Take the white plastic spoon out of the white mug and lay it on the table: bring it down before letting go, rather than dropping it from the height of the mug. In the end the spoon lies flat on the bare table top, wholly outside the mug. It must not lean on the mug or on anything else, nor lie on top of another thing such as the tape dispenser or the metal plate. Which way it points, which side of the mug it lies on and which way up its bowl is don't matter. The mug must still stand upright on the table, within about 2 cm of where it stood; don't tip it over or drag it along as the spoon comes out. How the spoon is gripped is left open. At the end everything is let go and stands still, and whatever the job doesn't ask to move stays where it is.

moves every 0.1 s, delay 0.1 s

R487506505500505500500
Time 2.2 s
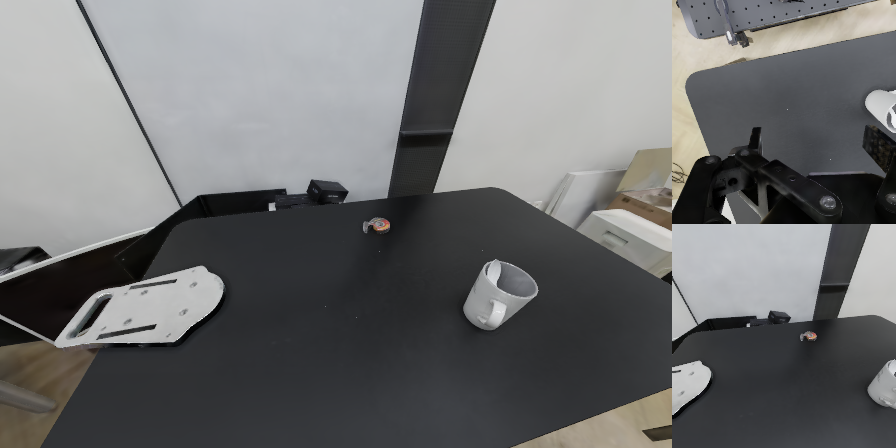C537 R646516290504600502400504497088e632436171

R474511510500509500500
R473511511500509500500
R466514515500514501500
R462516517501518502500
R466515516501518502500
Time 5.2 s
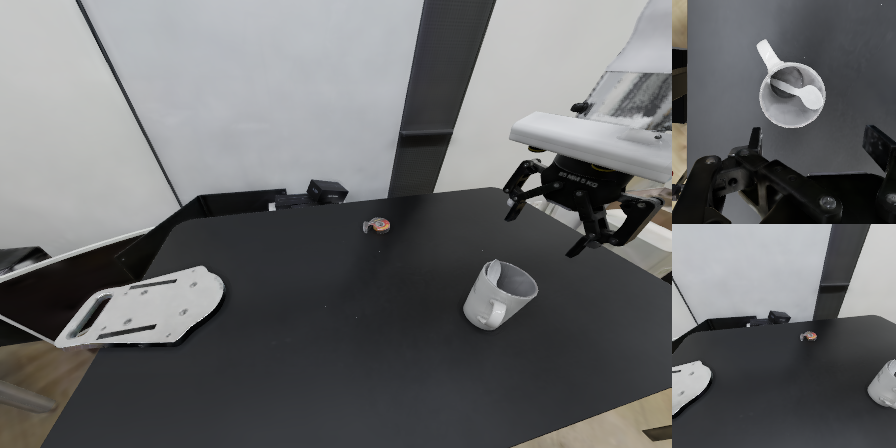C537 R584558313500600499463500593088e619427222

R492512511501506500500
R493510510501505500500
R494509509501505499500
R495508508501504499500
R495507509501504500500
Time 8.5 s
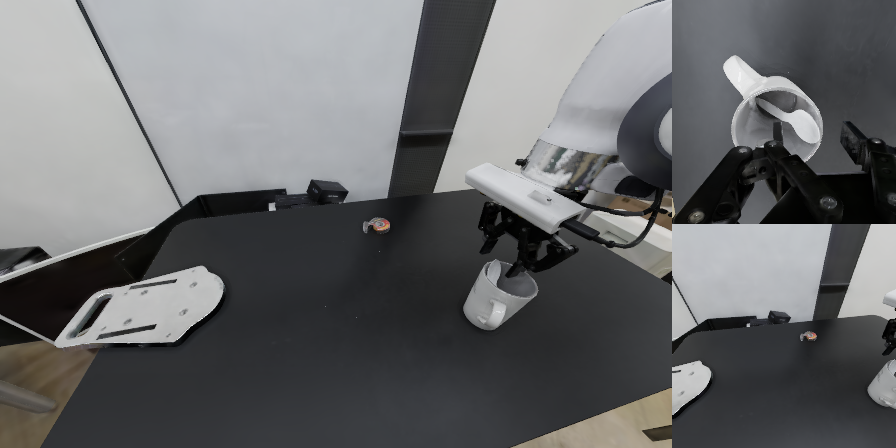C537 R580576317499600500474500597046e619432241

R504501497500500499460
R502500497500500499465
R501500497500499500475
R500499498500500500484
R500498499500500500495
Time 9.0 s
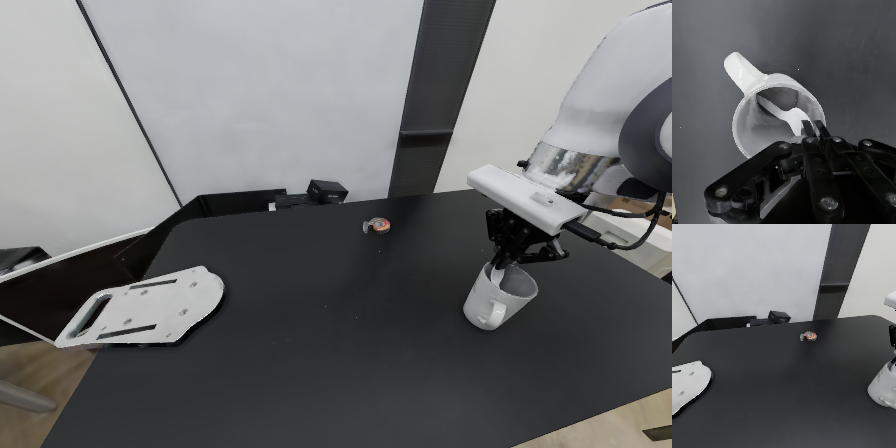C537 R581577317500600500474500597005e619432241

R500498499
R500498499
R500498499
hold
hold
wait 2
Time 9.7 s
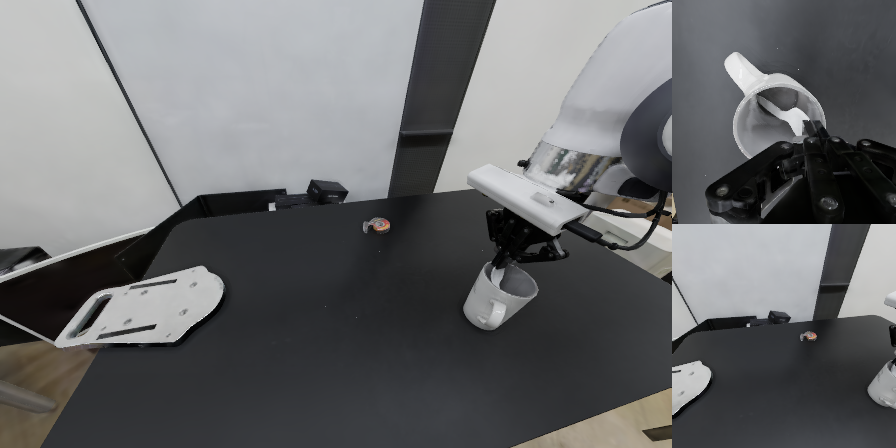C537 R581577317500600500474500597004e619431240

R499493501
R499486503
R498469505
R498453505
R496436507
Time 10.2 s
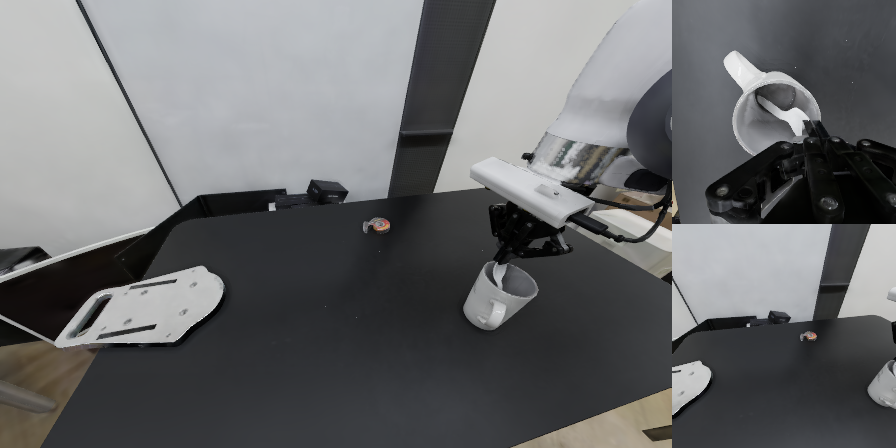C537 R581571318500600500475500597004e619430235

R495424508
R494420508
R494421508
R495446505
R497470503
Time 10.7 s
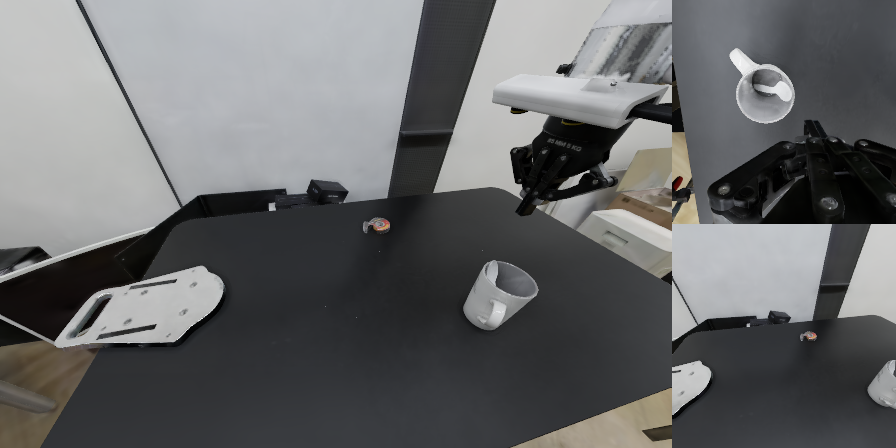C537 R580544321501600502475498597001e619427221

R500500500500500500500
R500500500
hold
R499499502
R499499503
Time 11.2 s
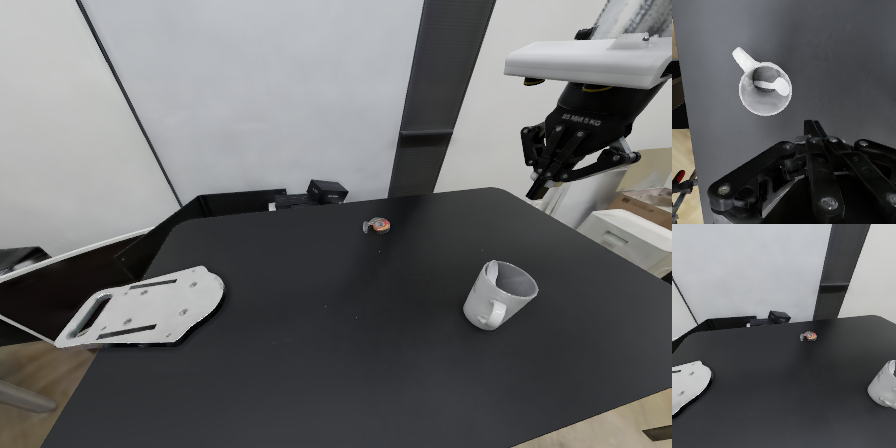C537 R580541321501600502475498597001e619426218

R499500502
R499500502
R499500502
R498515498500497500540
R498529494499494501540
R498531494499493501540
R497538494499490501540
R497539496499489501540
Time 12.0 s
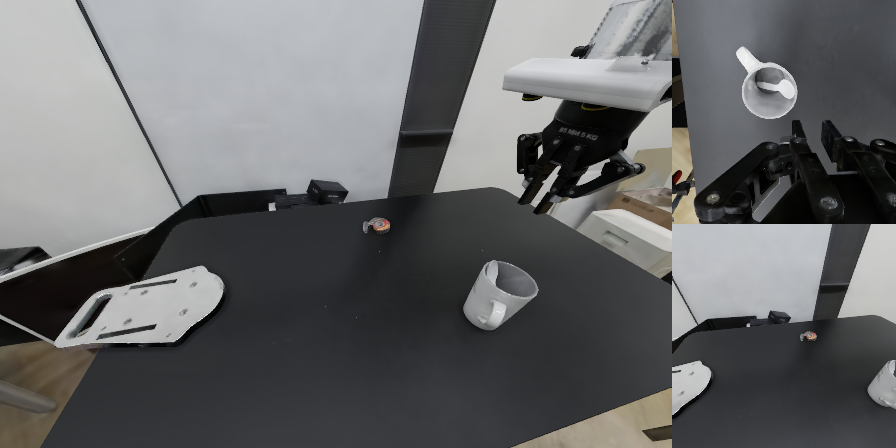C537 R580546319501600502471499596027e619426219

R497538497499488501540
R497529499499491501540
R497525501499492500538
R497522502500493500529
R498521502500494500519
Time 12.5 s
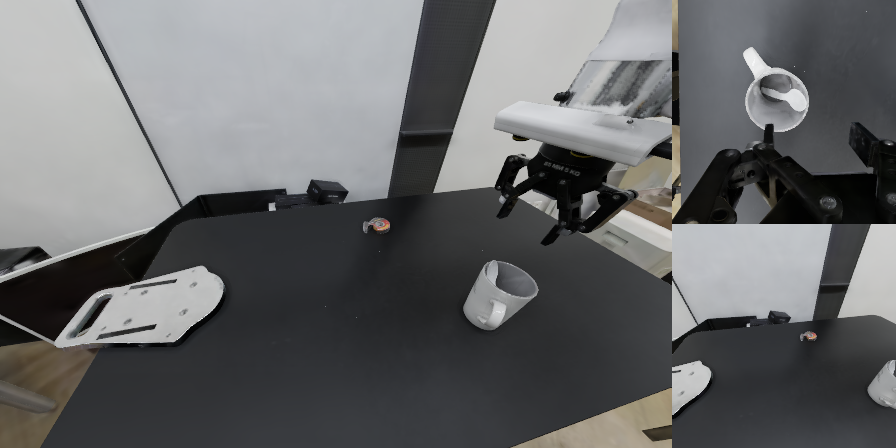C537 R580557317499600500462500592078e619427224

R499520502501494499510
R499519502501495499500
R499517502501495499500
R499516502500495499500
R499516502500495499500
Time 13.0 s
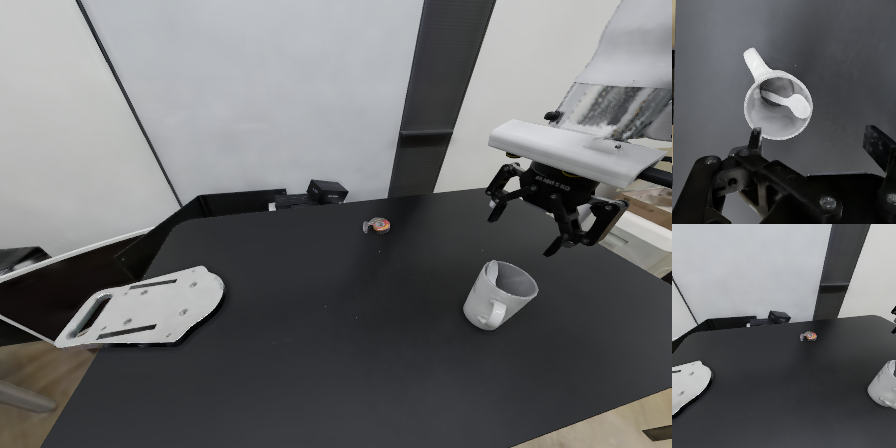C537 R579561316499600500459500591088e619428227

R499514503501495499500
R499512503501496499500
R500509503501496499500
R500507503501497500500
R500506503501497500500
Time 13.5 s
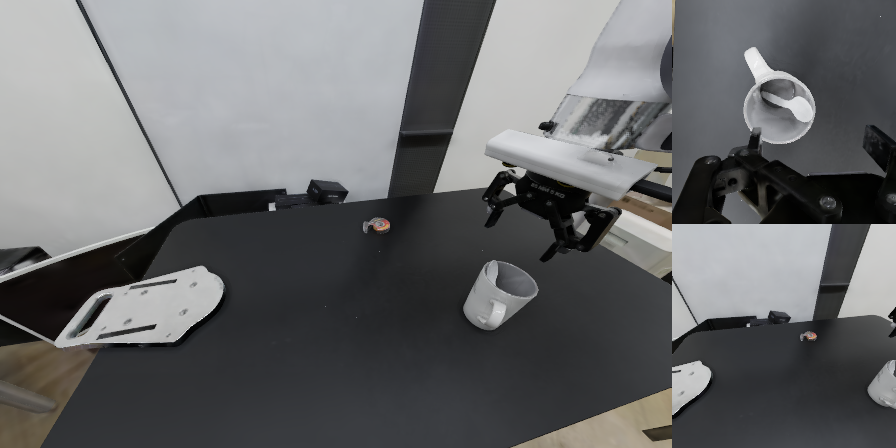C537 R579564316499600499457500590088e619428230

R500506503
R500506502
R500504502
R500502501
hold
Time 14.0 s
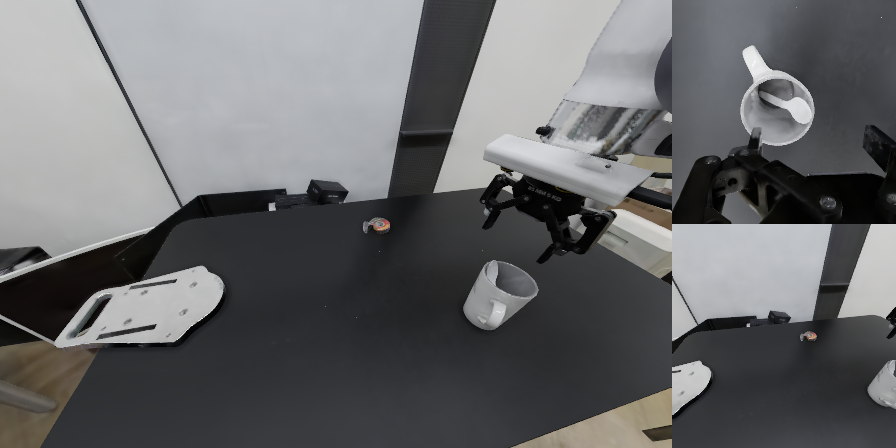C537 R579565317499600500455500589088e619428231

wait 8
R501506500
R502514500
R502520499500499499500
R501524498
R501523498499499499500
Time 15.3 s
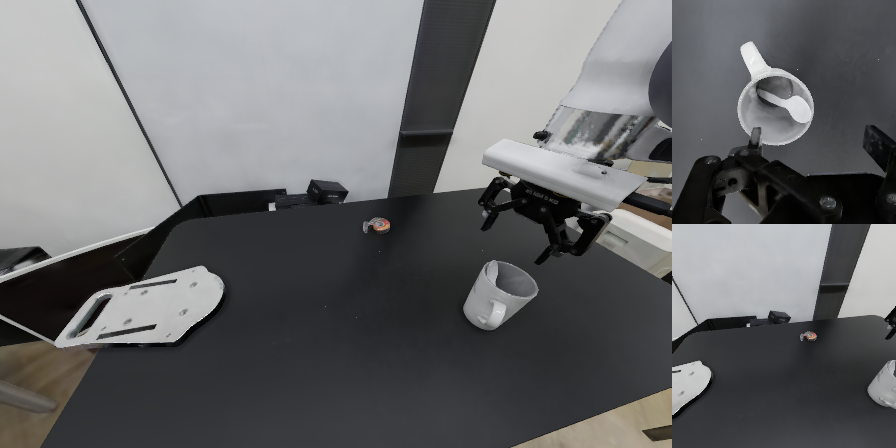C537 R580568317500600501453499588088e619429233

R500521498
R500518498
R500516499
R500515499
R501512499
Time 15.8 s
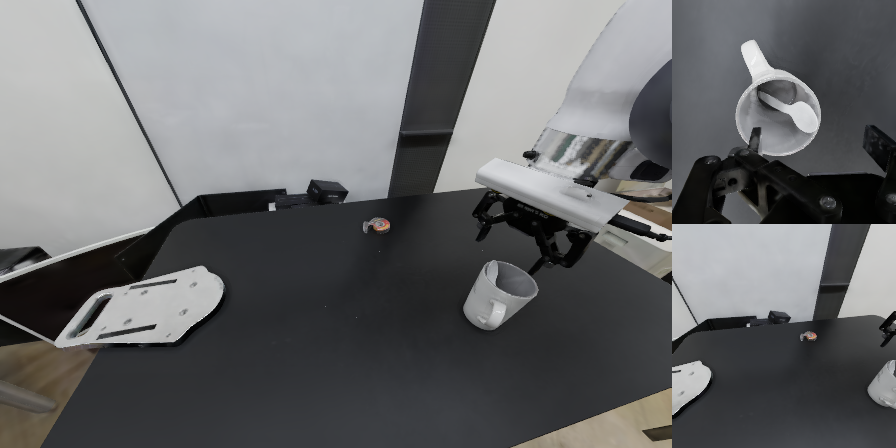C537 R580573317500600500451500587088e619430237

R501511499
R501511499
R500509499500502500460
R500508499500502500460
R500506499500502500460
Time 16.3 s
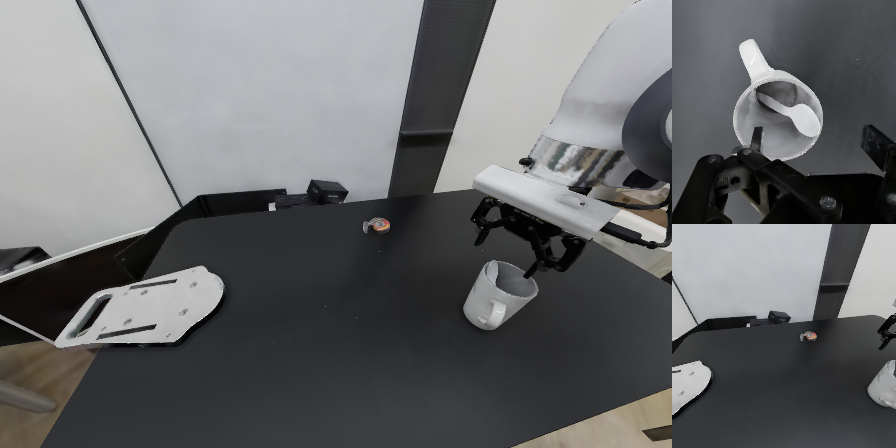C537 R580575317500600500451500587075e619431240

R501505499500502500460
R501505499500502500460
R501505499500502500460
R501505498500502500460
R500504498500502500465
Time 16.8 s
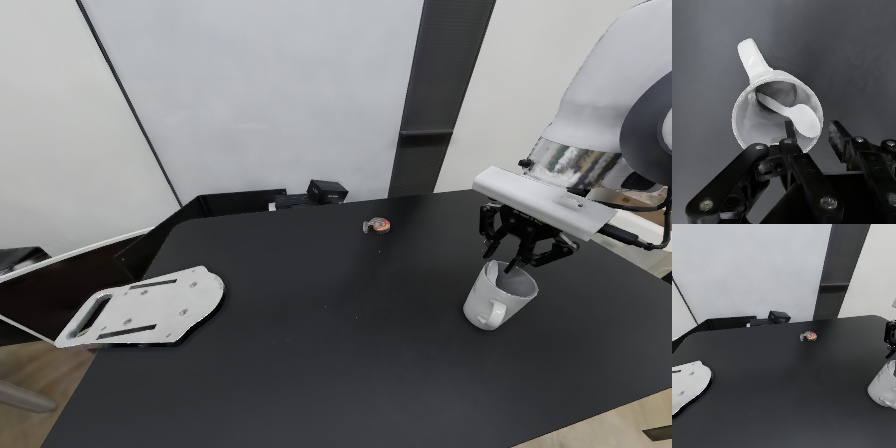C537 R580576317500600500452500588031e619431240

R499502498500501500475
R499500498500501499484
R499499499500500499495
R499499499
hold
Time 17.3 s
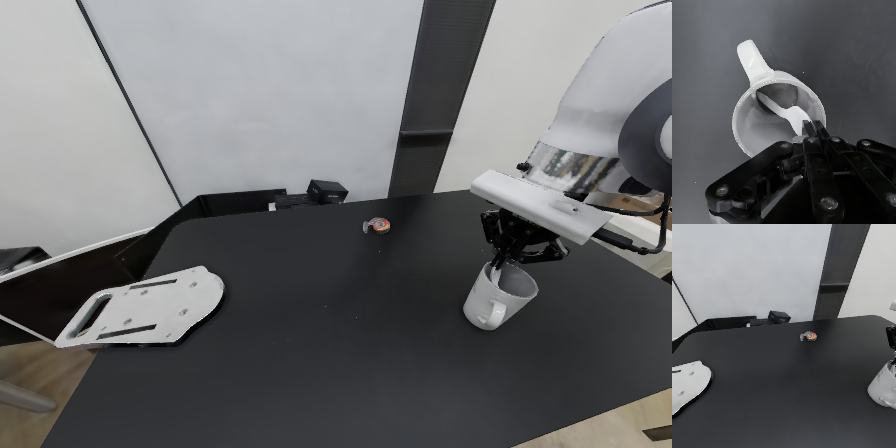C537 R580577317500600500453500588004e619432241

hold
hold
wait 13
R499492501
R498485503
R497468505
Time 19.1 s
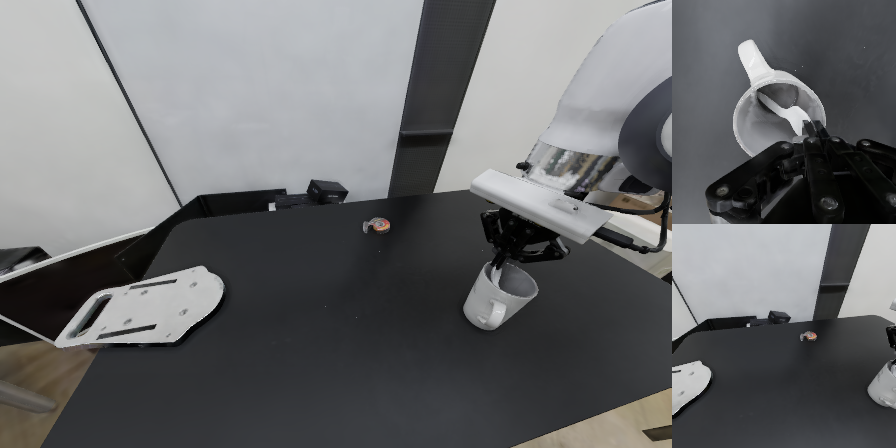C537 R580576317501600500453501588004e619431240

R495453505
R492437506
R490426505
R489423505500499503497
R489424504500498504497
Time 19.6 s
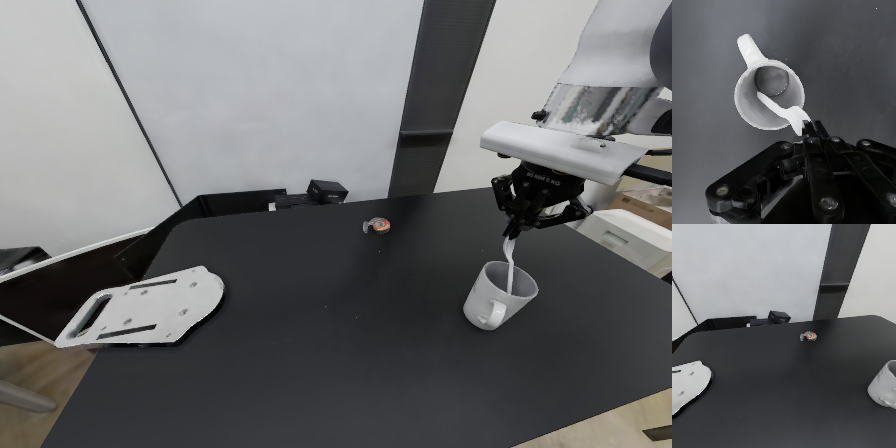C537 R580558320504600500454502589004e619428229

R490448502499498504497
R492473500499498504497
R493494499498498504497
R493505499498498504497
R493507499498498504497
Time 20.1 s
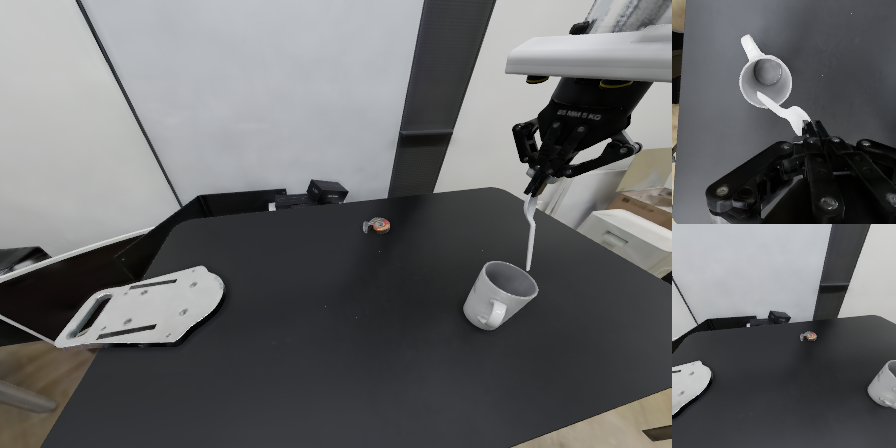C537 R579540321504600502454500589004e619426219

R493506500498498504497
R494506500498498504497
R496505502
R498503503
R499501504
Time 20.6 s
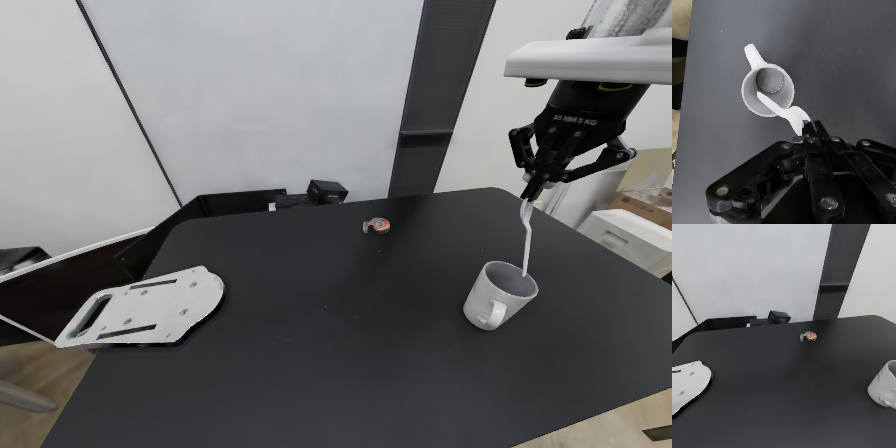C537 R577542320501600499452502588004e619426220

R500499505
R500498504
R500498503
hold
hold
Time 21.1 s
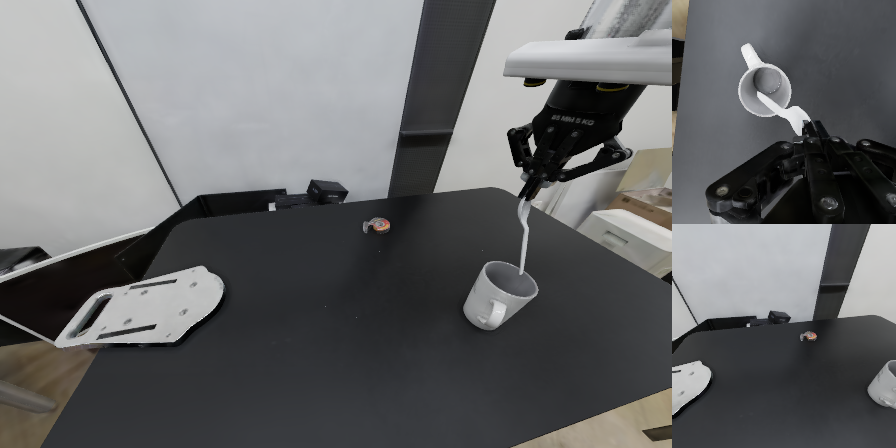C537 R577541321500600500453500588004e619427221

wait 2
R488501490497499497497
R477502480493497494497
R478502480493498494497
R474504477491497491497
R474507475489497489497
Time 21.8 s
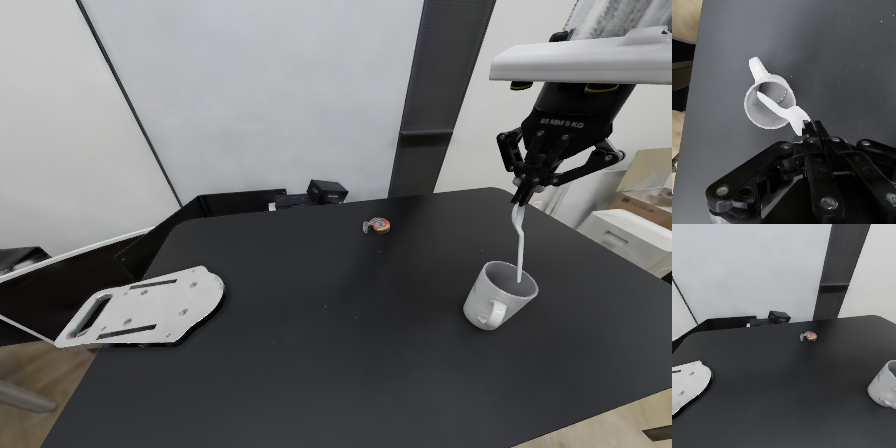C537 R571542316502600494449506586004e618427223

R471510472488496487497
R470516473487496486497
R470522474487496485497
R473526477487496484497
R477533481487496484497
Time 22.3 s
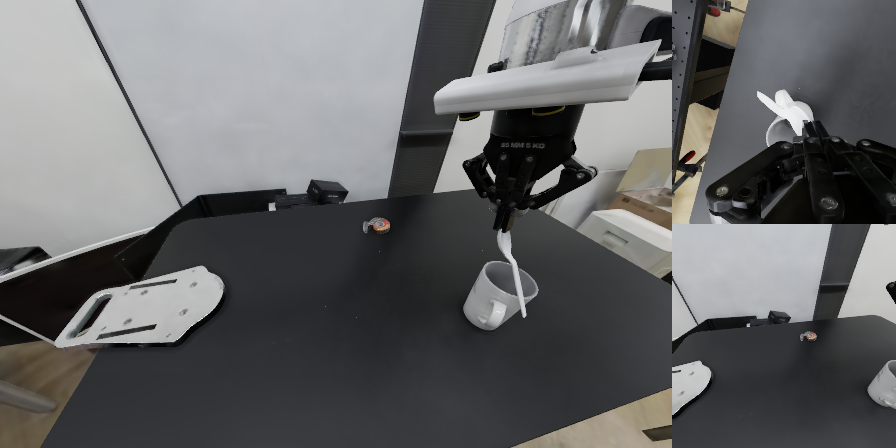C537 R559548304515596478445526579004e614430234

R480537485487495484497
R483540488487495485497
R487544492487495485497
R490546495487496484497
R493547497488495484497
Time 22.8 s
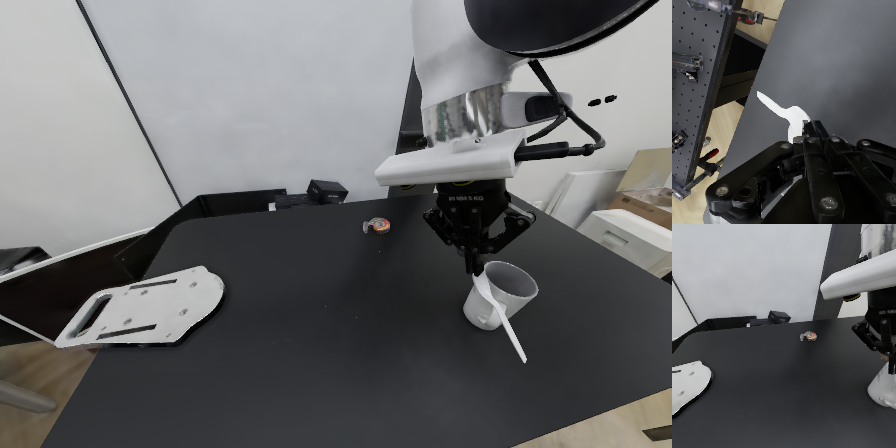C537 R552562297530588463444547568004e607441252

R496548500488495484497
R499549502489495483497
R500549504489494483497
R501549506489494483497
R501549507489493482497
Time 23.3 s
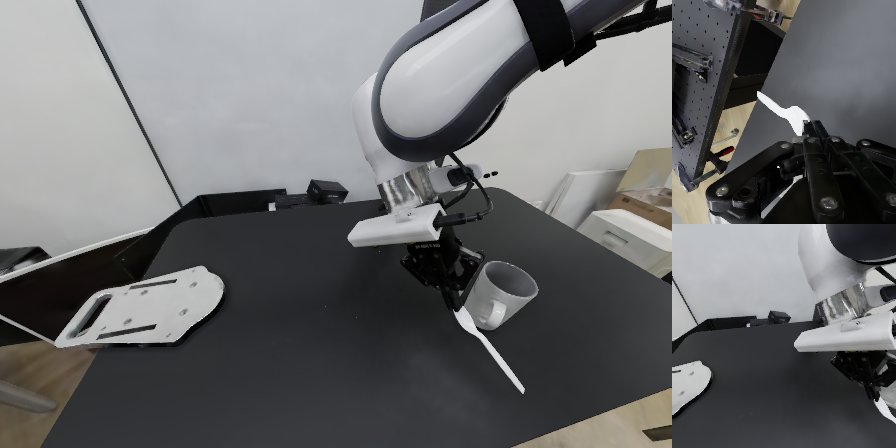C537 R550580295544575451447566554004e597459268

R502545508490493483497
R502543509490492484497
R503541509490492485497
R503533510494493489497
R502527511498495491497
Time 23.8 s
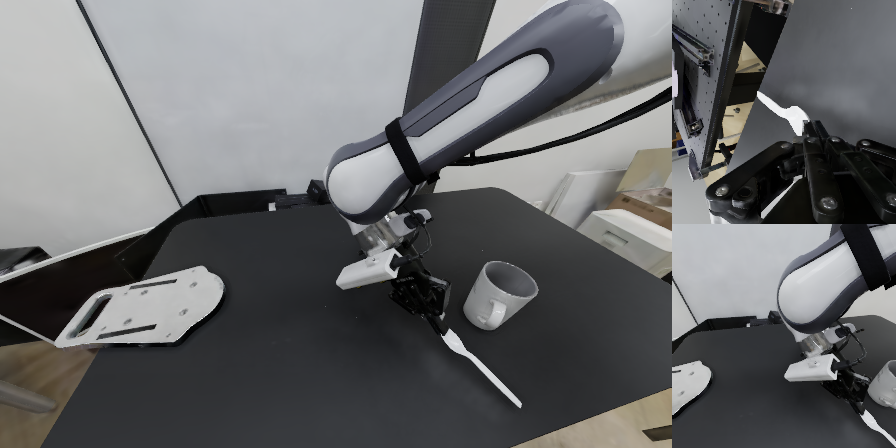C537 R550595294555561443454579540004e588479276

R503517511501496493497
R504508511502496494497
R505502510503496495497
R506499509503496495497
R506498508504495495520
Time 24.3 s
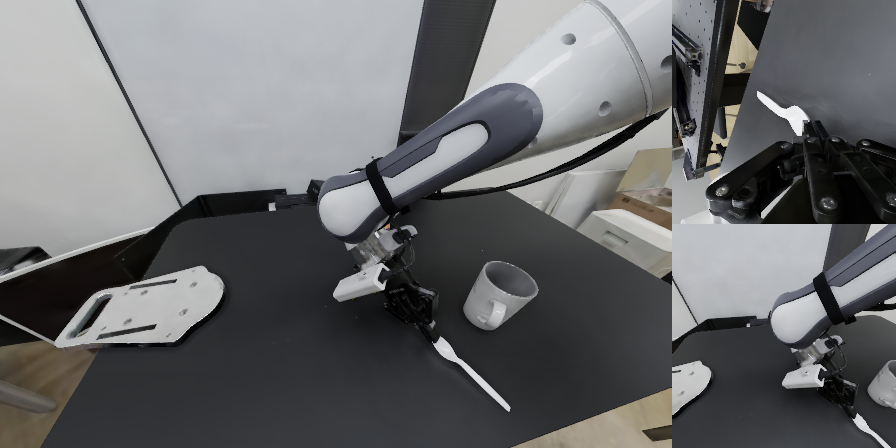C537 R549603295556558441456582537004e584490278

R506498507504495495520
R507498507504495495518
R507498507504495495508
R507498507503496495500
R506497505503496495500
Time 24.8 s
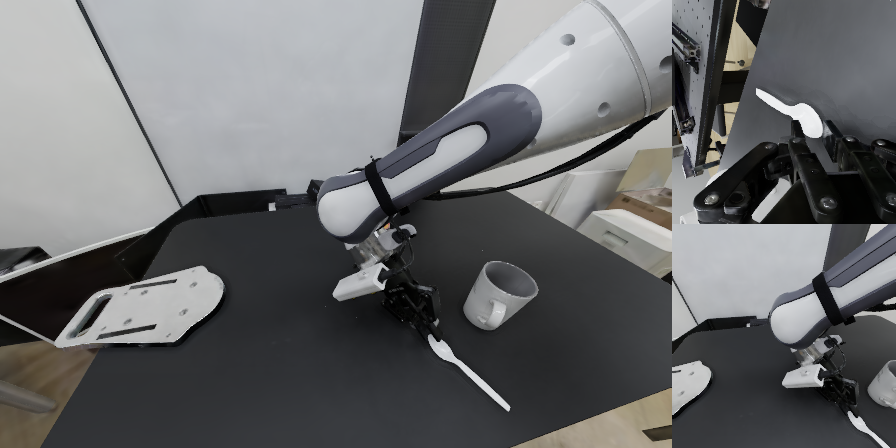C537 R550603296558558443456581537024e584490278

R503497503502498496500
R502498501
hold
hold
hold
